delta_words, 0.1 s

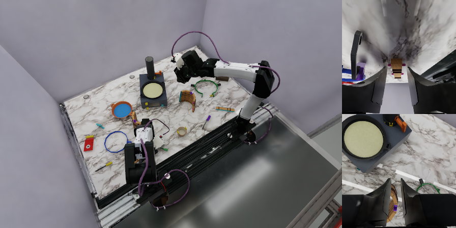R 48 746 723, -59 62 51, 55 -16 82, 22. L -171 928 302, -16 98 -12, 59 0 -81, 45. Camera 940, 0 85 53, 100 0 0

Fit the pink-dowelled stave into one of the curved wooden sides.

R tipaway 0 open 1 L down 1 tipaway 0 close 39
